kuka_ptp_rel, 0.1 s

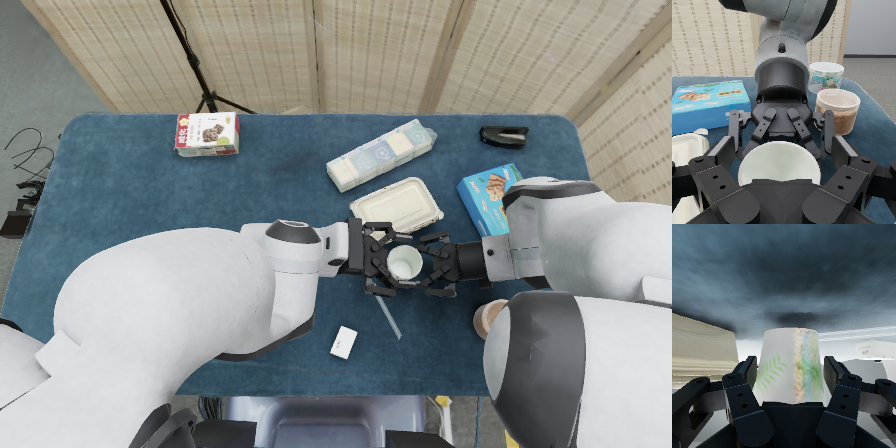R joints 9 33 -25 -129 71 98 -28, 440 -179 51, -6 89 -45, -100 -6 0, 59. L joints -33 25 5 -131 -112 117 110, 438 -168 115, 5 -95 -31, -100 -5 1, 85. Camera 244 -36 821, 35 2 -94, 6 -100 0

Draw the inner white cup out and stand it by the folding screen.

R: GRIP(59.0)
L: PTP_REL {A1 -0.04, A2 0.12, A3 -0.06, A4 0.07, A5 -0.16, A6 0.07, A7 0.14}
